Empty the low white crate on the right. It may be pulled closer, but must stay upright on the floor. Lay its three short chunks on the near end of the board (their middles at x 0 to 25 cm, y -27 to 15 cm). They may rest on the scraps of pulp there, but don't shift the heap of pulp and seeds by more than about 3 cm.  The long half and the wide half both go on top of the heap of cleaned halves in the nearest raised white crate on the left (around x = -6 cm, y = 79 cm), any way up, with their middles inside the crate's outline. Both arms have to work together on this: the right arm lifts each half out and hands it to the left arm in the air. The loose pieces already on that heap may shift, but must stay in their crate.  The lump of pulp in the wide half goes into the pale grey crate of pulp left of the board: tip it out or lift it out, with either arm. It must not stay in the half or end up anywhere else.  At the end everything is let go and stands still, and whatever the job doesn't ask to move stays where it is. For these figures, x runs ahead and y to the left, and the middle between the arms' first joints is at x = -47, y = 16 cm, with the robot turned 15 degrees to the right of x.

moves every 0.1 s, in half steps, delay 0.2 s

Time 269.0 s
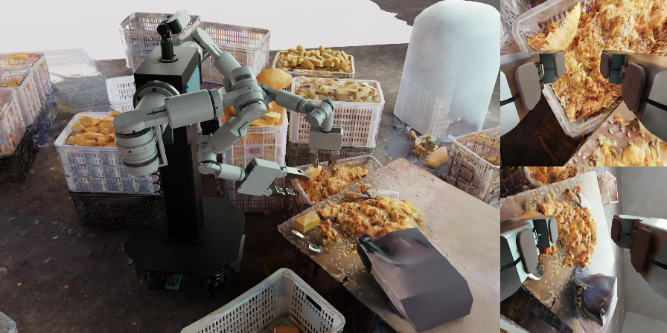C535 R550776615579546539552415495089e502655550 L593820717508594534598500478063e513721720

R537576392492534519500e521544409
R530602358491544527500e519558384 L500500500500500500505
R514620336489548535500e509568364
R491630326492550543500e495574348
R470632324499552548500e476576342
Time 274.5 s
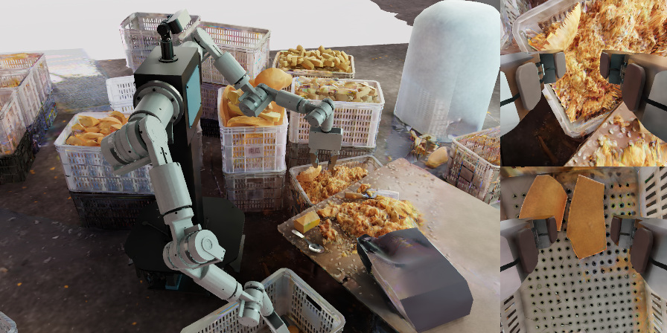C535 R537895509530594515550497414089e451731473 L593820717507594534598500478063e513721720

hold
hold
hold
hold
hold
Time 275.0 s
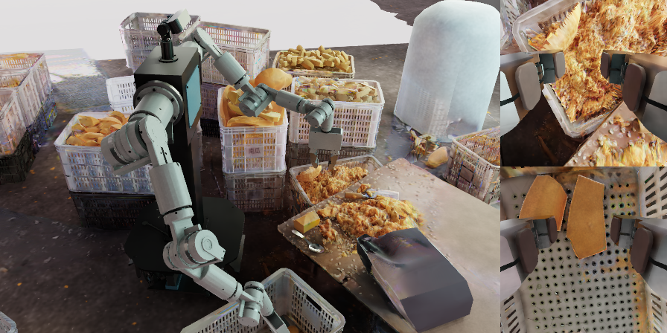C535 R537895509530594515550497414089e451731474 L593820717507594534598500478063e513721720

hold
L500500500500500500505
hold
hold
hold
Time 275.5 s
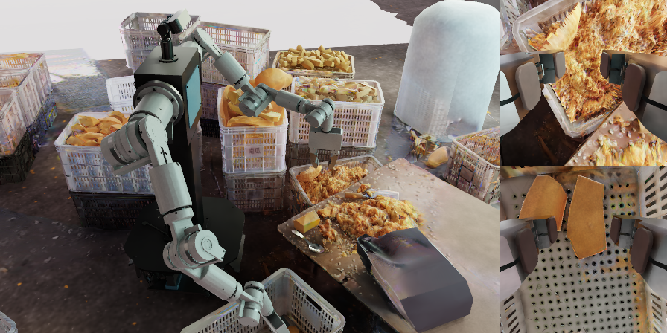C535 R537895509530594515550497414089e451731474 L593820717507594534598500478060e513721720

L500500500500500500505
hold
hold
hold
hold
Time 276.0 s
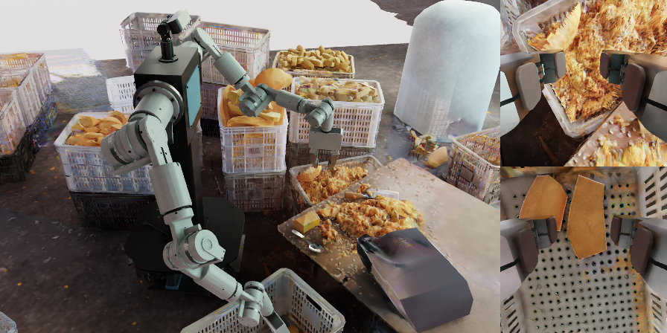C535 R537895509530594515550497414089e451731474 L593820717507594534598500478058e513721720

hold
hold
hold
hold
L500500502500500500505
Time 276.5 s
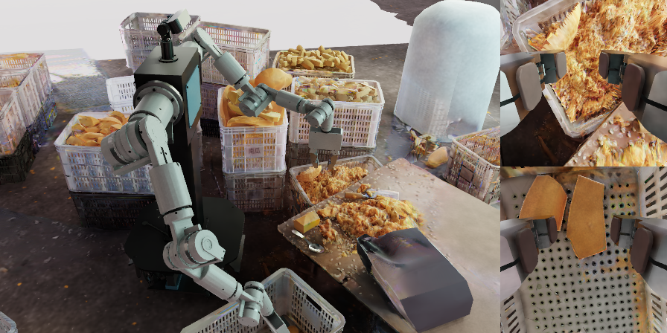C535 R537895509530594515550497414089e451731474 L593820717507594534598500478058e513721720

hold
hold
hold
L500500500500500500506
hold
